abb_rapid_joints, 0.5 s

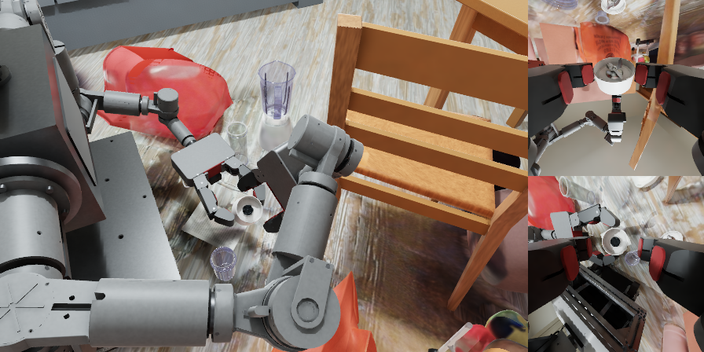R joints -10 69 23 -72 -78 -87 -145, 432 -88 334, -14 51 -85, 22 -82 -53, 106. L joints -88 -87 110 -82 -91 55 -81, 418 -37 249, 25 -96 -14, 97 25 5, 64. Camera 190 -667 1179, 27 60 -76, 91 -41 0
T_ROB_R: MoveAbsJ [-10.2,69.3,23.1,-71.8,-78.4,-87.1,-145.4], vmax, fine, tool0;
T_ROB_R: g_MoveTo 106.0;
T_ROB_L: MoveAbsJ [-87.6,-86.6,110.2,-81.9,-91.1,54.8,-81.2], vmax, fine, tool0;
T_ROB_L: g_MoveTo 64.0;

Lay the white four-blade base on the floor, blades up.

T_ROB_R: MoveAbsJ [-10.0,68.8,23.5,-71.9,-78.1,-87.6,-145.8], vmax, fine, tool0;
T_ROB_L: MoveAbsJ [-87.3,-87.5,109.1,-82.5,-89.5,55.5,-62.9], vmax, fine, tool0;
T_ROB_L: g_MoveTo 52.6;
